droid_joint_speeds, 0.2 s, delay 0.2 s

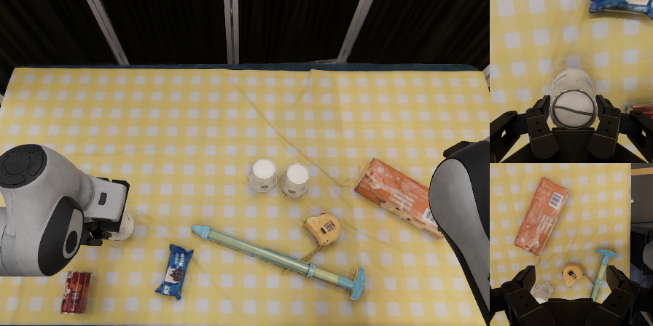R joints -4 -38 -8 -152 -5 114 38, 333 -329 295, -1 0 -100, -100 3 1, 85. L joints 2 -24 10 -174 9 150 50, 295 298 108, 0 0 -100, -100 2 0, 56. Camera 150 -12 872, 37 3 -93, 8 -100 0

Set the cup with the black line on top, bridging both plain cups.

[0.00, 0.00, 0.00, 0.00, 0.00, 0.00, 0.00, 0.00, -0.26, 0.01, -0.23, 0.17, -0.20, -0.16, -0.30, 0.34]
